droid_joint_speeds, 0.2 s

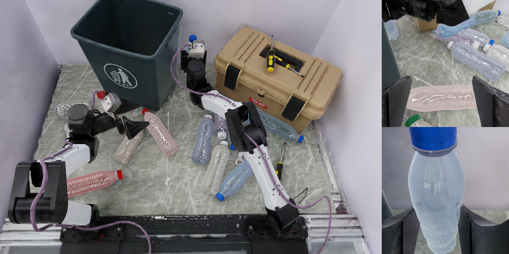R joints 29 150 118 34 29 -1, 662 -31 147, 100 1 2, 1 -100 0, 46. L joints -1 80 31 49 61 -2, 334 151 200, 47 -88 1, -88 -47 5, 81. Camera -175 14 957, 52 -3 -85, -2 -100 3

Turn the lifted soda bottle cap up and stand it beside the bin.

[-0.02, 0.10, 0.18, -0.08, -0.02, 0.00, 0.97, 0.00, 0.00, 0.00, 0.00, 0.00, 0.00, 0.07]
